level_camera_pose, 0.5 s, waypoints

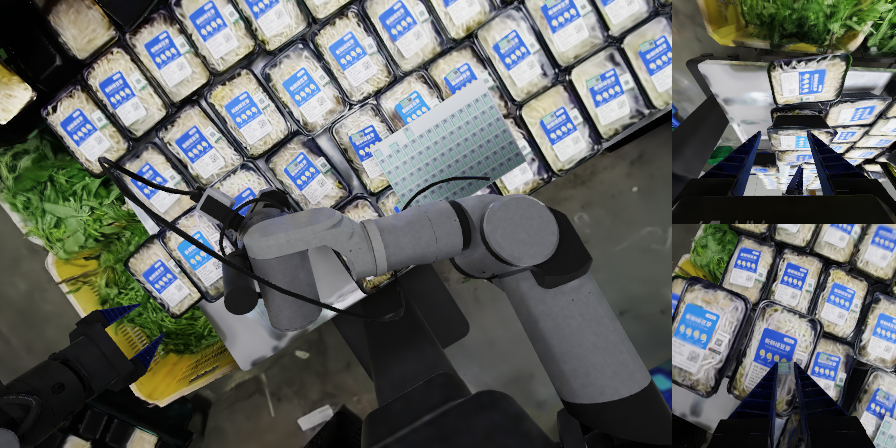R -150 650 -46, -38 90 22, 51 0 86, 24. L -353 612 -260, 23 96 17, -57 0 82, 70. Camera 828, 0 99 -12, 100 0 0
R463663239462590522551500586024 L412653185523596517443500582070

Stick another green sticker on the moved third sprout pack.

R459664237462590522551500586017 L412653185523596516443500582070
